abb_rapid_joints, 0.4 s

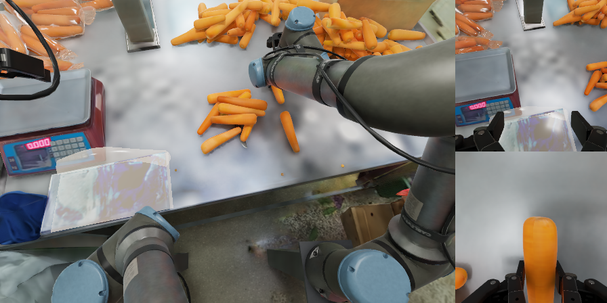R joints -71 -125 -95 -44 90 9, 680 -211 26, 13 2 -99, 17 -99 0, 40. L joints -46 -54 -110 -85 73 41, 373 364 431, 47 1 -88, 0 -100 -1, 87. Camera 76 1 752, 39 -1 -92, -3 -100 0
T_ROB_R: MoveAbsJ [-71.3,-124.6,-95.2,-44.0,90.0,8.8], vmax, fine, tool0;
T_ROB_R: g_MoveTo 40.1;
T_ROB_L: MoveAbsJ [-45.7,-54.0,-109.9,-85.3,72.7,41.1], vmax, fine, tool0;
T_ROB_L: g_MoveTo 87.2;

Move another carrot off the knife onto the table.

T_ROB_R: MoveAbsJ [-71.2,-124.6,-94.9,-44.9,89.8,8.9], vmax, fine, tool0;
T_ROB_R: g_MoveTo 65.1;
